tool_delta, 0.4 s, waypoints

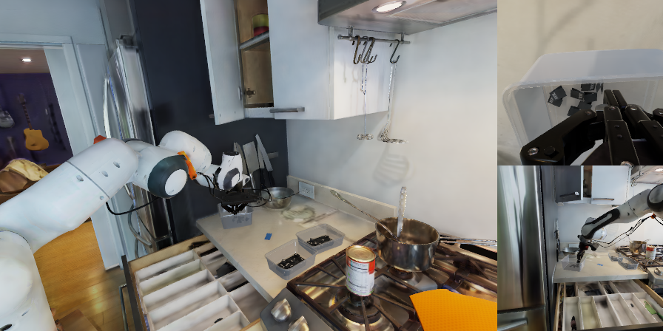R -114 526 1094, -6 96 28, -99 -3 -13, 3. Camera 580, -2 25 97, 100 9 0

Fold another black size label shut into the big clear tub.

R491507514501501497497
